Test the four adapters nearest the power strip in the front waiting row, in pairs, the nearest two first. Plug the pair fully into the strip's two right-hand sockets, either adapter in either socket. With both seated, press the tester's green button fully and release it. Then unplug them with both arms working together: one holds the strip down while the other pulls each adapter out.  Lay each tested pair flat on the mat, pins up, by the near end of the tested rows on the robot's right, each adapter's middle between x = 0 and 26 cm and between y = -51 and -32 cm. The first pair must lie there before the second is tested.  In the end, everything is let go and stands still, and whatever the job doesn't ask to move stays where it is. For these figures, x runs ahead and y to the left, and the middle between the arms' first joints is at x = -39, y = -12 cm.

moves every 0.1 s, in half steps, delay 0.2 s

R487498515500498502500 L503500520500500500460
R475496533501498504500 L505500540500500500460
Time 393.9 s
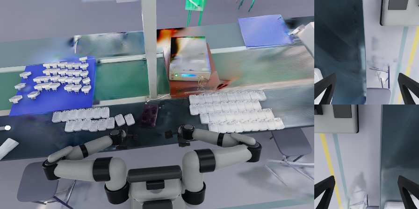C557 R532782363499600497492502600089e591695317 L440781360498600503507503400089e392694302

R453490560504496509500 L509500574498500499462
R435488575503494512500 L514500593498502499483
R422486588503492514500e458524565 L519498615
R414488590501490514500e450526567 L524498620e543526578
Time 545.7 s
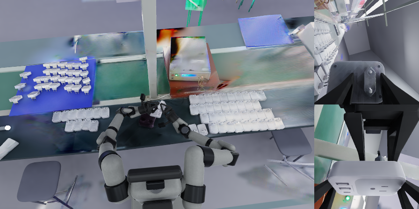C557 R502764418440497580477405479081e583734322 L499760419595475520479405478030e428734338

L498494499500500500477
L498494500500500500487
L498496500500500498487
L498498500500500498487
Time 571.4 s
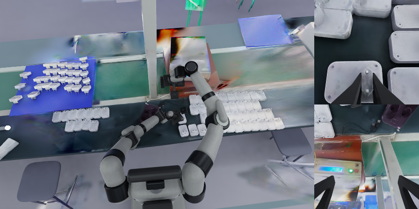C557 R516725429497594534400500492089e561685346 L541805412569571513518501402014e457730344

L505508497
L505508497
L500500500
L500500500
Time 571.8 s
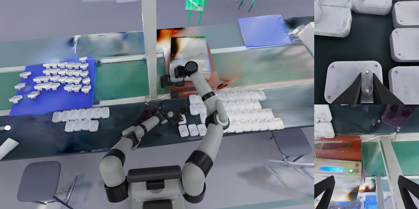C557 R516725429497594534400500492089e561685346 L541807413569571513517502401014e458731344

hold
hold
hold
L500500498500500500525
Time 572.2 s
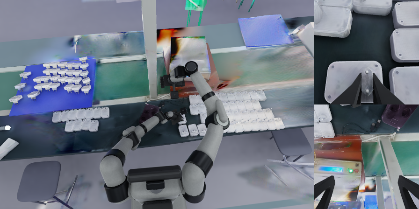C557 R516725429497594534400500492089e561685346 L541807413569571513517501401014e458731344

L501500498500500500525
L500502498500500500522
L500502500500500500505
hold
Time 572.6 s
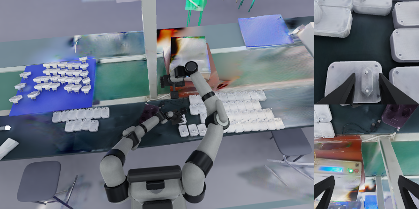C557 R516725429497594534400500492089e561685346 L541807413569571513517501401037e458731344

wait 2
L493480497
L485462497
L467438500
L446426506
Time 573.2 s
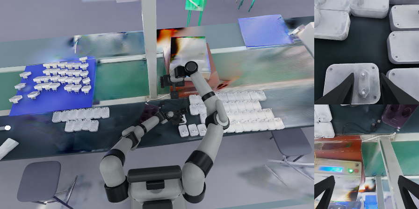C557 R516725429497594534400500492089e561685346 L542803411571570511515500401037e454730344

L440422506
L439426504
L451446503
L464462502
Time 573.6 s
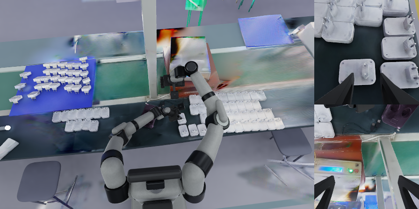C557 R516725429497594534400500492089e561685346 L534787411571570512515501401037e443724344

L480484501
L490494500
L494500501
L496500501
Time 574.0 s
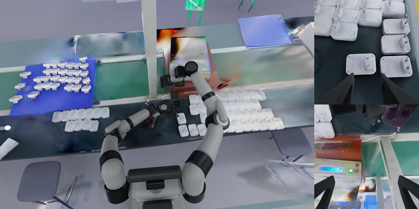C557 R516725429497594534400500492089e561685346 L530782411570570512516502401037e437720344

L496500501
L496500501
L496500501
hold
hold
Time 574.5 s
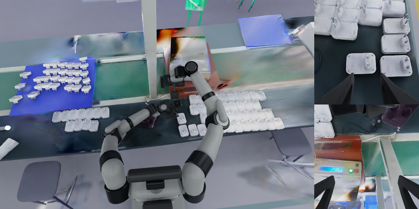C557 R516725429497594534400500492089e561685346 L529782411570570512516501401037e437720344

hold
hold
hold
hold
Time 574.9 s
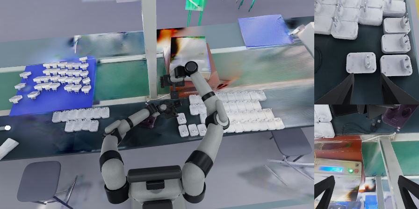C557 R516725429497594534400500492089e561685346 L529782411570571512516501401037e437720344

hold
hold
hold
hold
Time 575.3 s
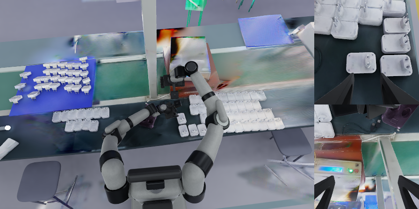C557 R516725429497594534400500492089e561685346 L529782411570571512516501401037e437720344

hold
hold
hold
hold
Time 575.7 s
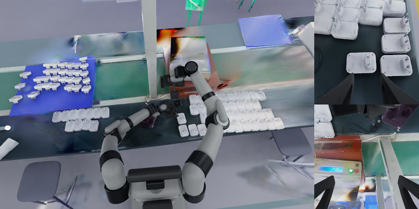C557 R516725429497594534400500492089e561685346 L529782411570571512516501401037e437720344

done
